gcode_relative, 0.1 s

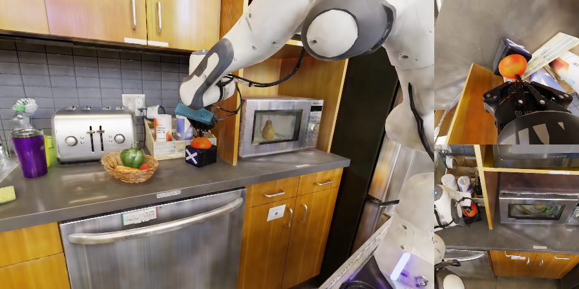R 709 110 131, 38 -28 -88, 82 55 18, 0. Camera -33 616 349, 75 -60 -28, -61 -79 5

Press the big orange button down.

G91 G1 X-0.5 Y0.2 Z3.9 A0.0 B0.0 C0.0 S40.0
